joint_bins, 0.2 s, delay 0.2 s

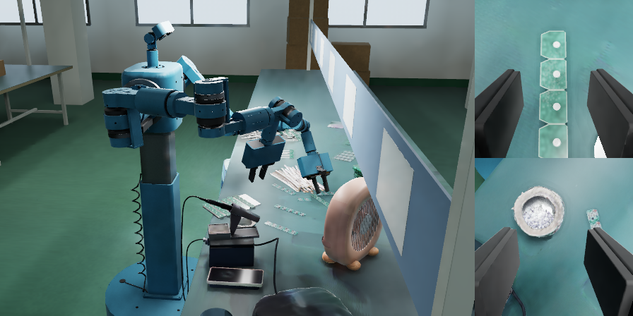R joints 4 60 -2 -78 113 87 -83, 430 -260 239, -21 26 -94, 76 64 1, 38. L joints -135 -113 103 -49 -15 69 38, 694 64 55, 30 -50 -81, -86 -51 0, 37. Camera 522 -1774 862, -10 93 -34, 99 11 0

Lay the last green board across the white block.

128 128 128 128 128 128 128 134 128 129 128 144 125 113 134 136
